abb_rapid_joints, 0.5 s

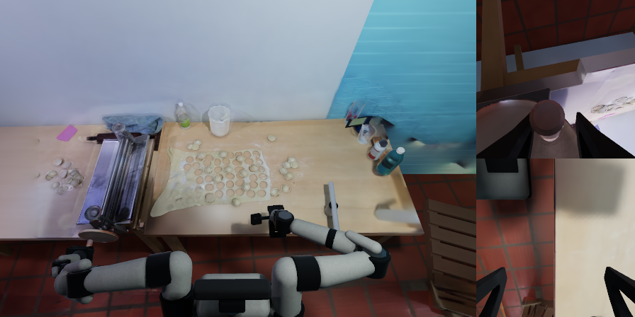R joints -55 73 -74 -142 -7 59 -57, 313 -173 134, 4 0 -100, 100 2 4, 89. L joints -42 87 -91 -60 -98 18 19, 229 657 70, 57 22 -79, -2 97 25, 37. Camera -83 -17 1270, 55 0 -84, 0 -100 0
T_ROB_R: MoveAbsJ [-55.1,72.7,-74.1,-142.3,-6.9,58.6,-56.6], vmax, fine, tool0;
T_ROB_R: g_MoveTo 89.2;
T_ROB_L: MoveAbsJ [-42.1,86.5,-91.4,-60.4,-98.2,17.8,18.9], vmax, fine, tool0;
T_ROB_L: g_MoveTo 36.7;

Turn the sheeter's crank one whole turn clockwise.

T_ROB_R: MoveAbsJ [-55.2,72.7,-73.9,-142.0,-6.8,58.2,-57.0], vmax, fine, tool0;
T_ROB_R: g_MoveTo 89.1;
T_ROB_L: MoveAbsJ [-41.1,86.8,-90.3,-60.9,-98.4,17.7,19.4], vmax, fine, tool0;
T_ROB_L: g_MoveTo 38.4;
